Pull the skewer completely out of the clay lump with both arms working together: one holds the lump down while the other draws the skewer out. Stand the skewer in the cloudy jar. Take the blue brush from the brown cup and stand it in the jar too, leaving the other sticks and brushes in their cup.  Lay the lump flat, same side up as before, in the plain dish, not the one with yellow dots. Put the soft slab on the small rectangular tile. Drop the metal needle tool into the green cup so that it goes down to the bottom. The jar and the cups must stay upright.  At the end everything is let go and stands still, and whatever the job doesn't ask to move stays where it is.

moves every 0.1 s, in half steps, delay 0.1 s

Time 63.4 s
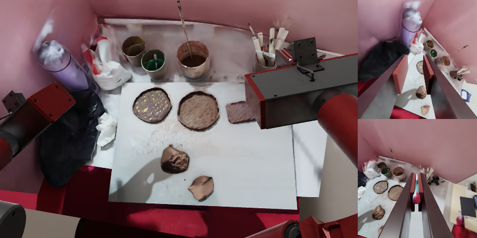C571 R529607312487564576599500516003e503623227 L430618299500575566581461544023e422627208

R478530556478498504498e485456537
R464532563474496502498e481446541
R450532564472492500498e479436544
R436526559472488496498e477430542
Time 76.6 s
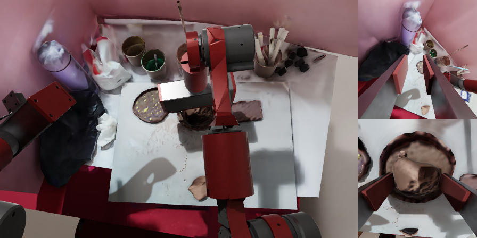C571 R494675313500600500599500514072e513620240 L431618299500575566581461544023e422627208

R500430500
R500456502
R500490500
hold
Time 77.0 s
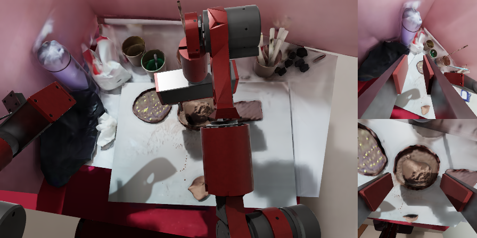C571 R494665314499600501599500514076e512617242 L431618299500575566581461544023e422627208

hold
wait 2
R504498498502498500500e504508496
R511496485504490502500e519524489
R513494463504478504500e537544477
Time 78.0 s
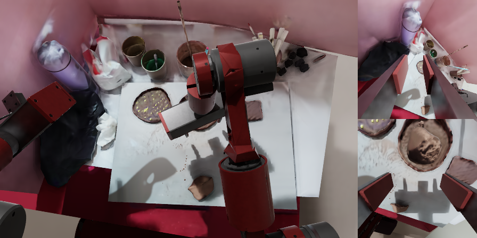C571 R495664296497600505589500546076e524632233 L431618299500575566581461544023e422627208

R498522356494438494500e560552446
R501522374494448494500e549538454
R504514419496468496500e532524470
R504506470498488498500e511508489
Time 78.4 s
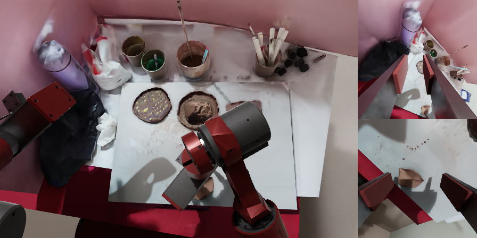C571 R495668268500600501562499579076e535642223 L431618299500575566581461544023e422627208

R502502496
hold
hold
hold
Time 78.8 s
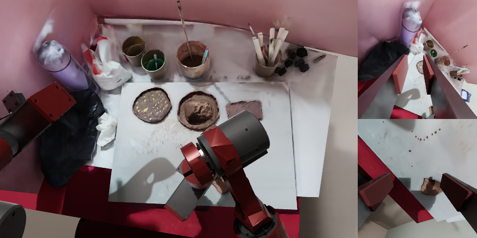C571 R495668266500600500560500580076e537643221 L431618299500575566581461544023e422627208

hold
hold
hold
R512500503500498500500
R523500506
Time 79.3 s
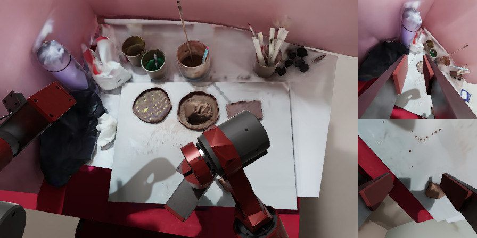C571 R495668266500600500559500581076e537643221 L431618299500575566581461544023e422627208

R526500506500496500500
R526500506
R528500506500498502500
R528500506500496502500
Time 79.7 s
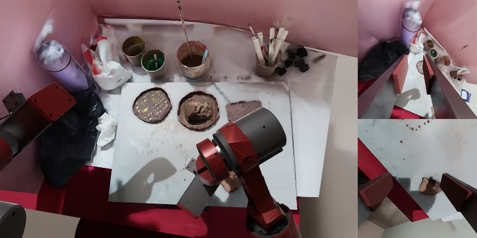C571 R501668267500600500557500582076e541643222 L431618299500575566581461544023e422627208

R518500505
R516500505
R523500506498496500500
R528502506
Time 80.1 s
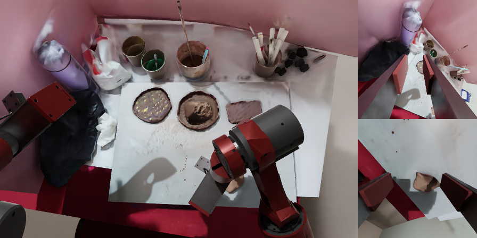C571 R505668268499600500555500584076e545643222 L431618299500575566581461544023e422627208

R528500506500498500500
R526500506500496500500
R526500506
R518500505
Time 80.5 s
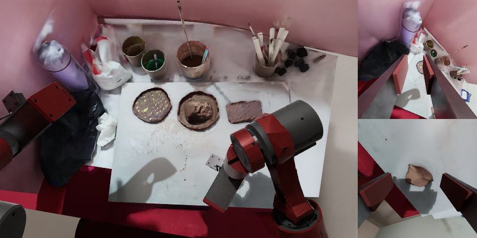C571 R511669270499600500553501585076e550643222 L431618299500575566581461544023e422627208

R506514502
R500524500
R500526500
R500526500
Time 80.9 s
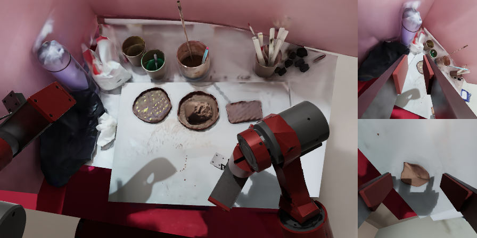C571 R513671271499600500553500585076e552644221 L431618299500575566581461544023e422627208

R502524500
R502522500
R500520500
R500514500
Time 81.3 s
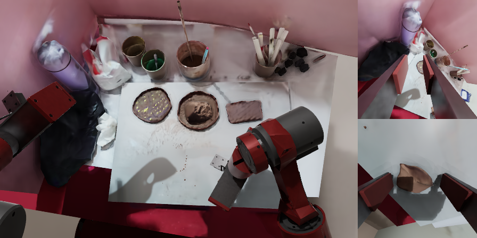C571 R513676271499600500553501585076e553645219 L431618299500575566581461544023e422627208

R500506500500498500472
R500500500500498500472
R500500500500500500492
R500500500500500500492
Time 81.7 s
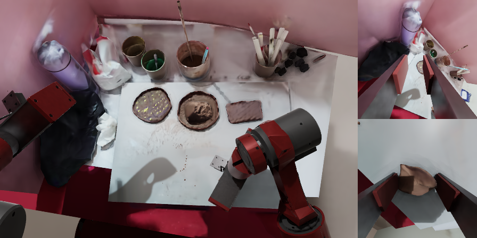C571 R513677271499600500552500585057e553645218 L431618299500575566581461544023e422627208

R500500500500500500492
R500466500
R500432500
R500456502
R500490502
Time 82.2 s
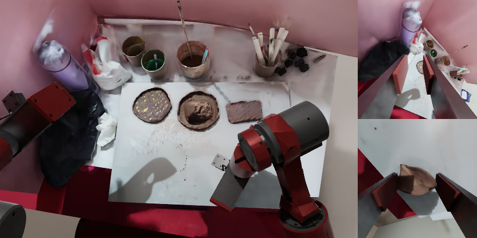C571 R513670270499600500551500586057e552644221 L431618299500575566581461544023e422627208

hold
hold
R501498518502508500490e494498504
R506494564504526502490e479488521
R518492611506544504490e463476539
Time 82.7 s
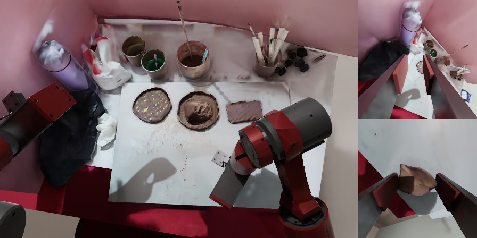C571 R514669274499600501556500583057e550642224 L431618299500575566581461544023e422627208

R530492636504556504490e451464552
R536498636502558502490e446454558
R532506616498552500490e446450556
R524514587494542498490e449452548
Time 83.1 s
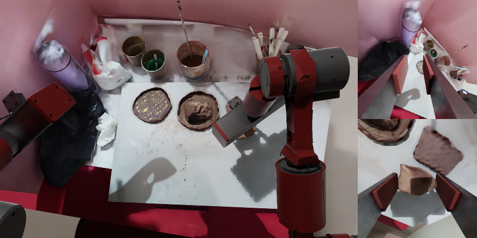C571 R521669302498600504585499553057e541635234 L431618299500575566581461544023e422627208

R514514557494528498490e458460535
R504508530496516498490e475476520
R499502510e491490509
hold
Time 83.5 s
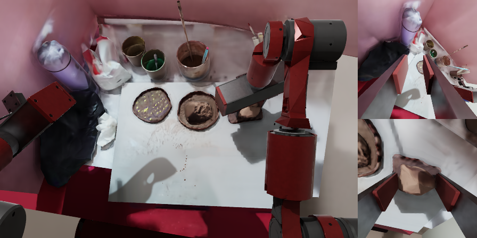C571 R524671312500600500593500536057e533628241 L431618299500575566581461544023e422627208

hold
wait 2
R500512500
R498524500
R498528500
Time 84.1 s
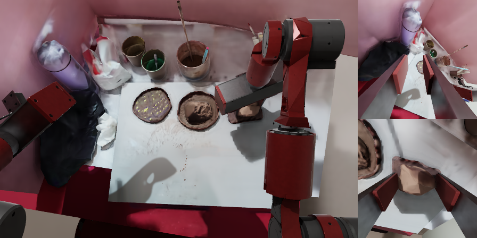C571 R524672313500600501593500536057e533627241 L431618299500575566581461544023e422627208

R500520498
R500506498500498500516
R500500500500498500516
hold
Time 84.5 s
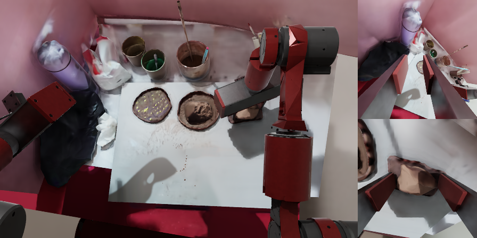C571 R523676313500600501593500536070e533628240 L431618299500575566581461544023e422627208

hold
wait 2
R500470500500500500508
R500440500500500500508
R500432502502500500514
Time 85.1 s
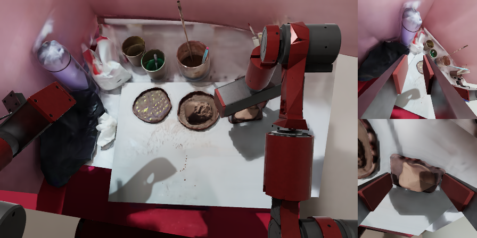C571 R523672312500600500593500536079e533627241 L431618299500575566581461544023e422627208

R500432500500500500512
R500432500
R500430502
R500460502
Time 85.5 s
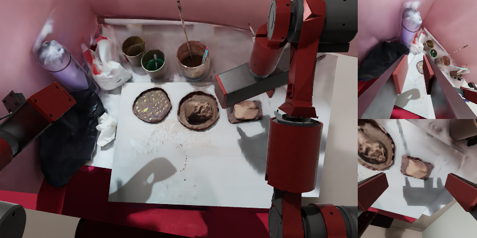C571 R523657312500600500593500536092e533623245 L431618299500575566581461544023e422627208

R500492500
R500500500
hold
hold
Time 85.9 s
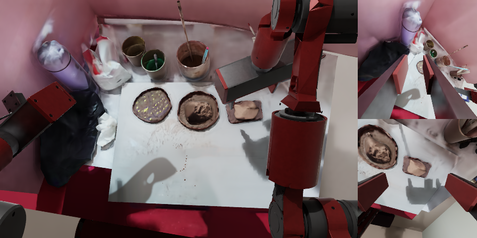C571 R523653313500600501593500536092e533621247 L431618299500575566581461544023e422627208

hold
hold
hold
hold
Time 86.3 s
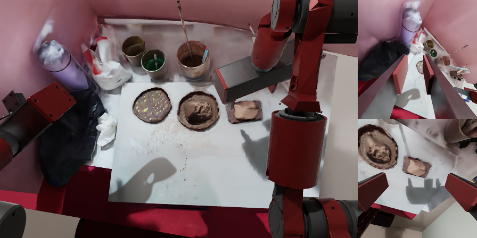C571 R523653313500600501593500536092e533621247 L431618299500575566581461544023e422627208

hold
hold
hold
hold
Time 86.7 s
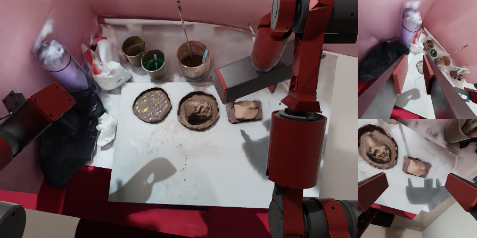C571 R523653313500600501593500536092e533621247 L431618299500575566581461544023e422627208

hold
hold
hold
hold
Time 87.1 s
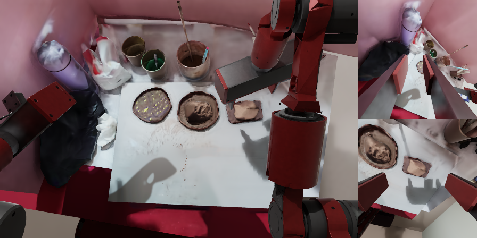C571 R523653313500600501593500536092e533621247 L431618299500575566581461544023e422627208

done
